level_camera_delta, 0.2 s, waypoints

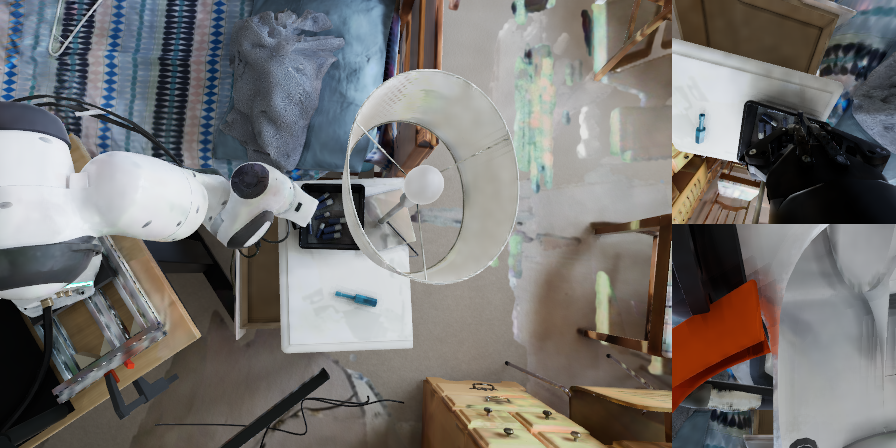R -84 1085 158, 19 98 -1, -26 6 96, 9. Camera 1230, 0 99 11, 100 0 0

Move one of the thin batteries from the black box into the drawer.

R444503491503511501491
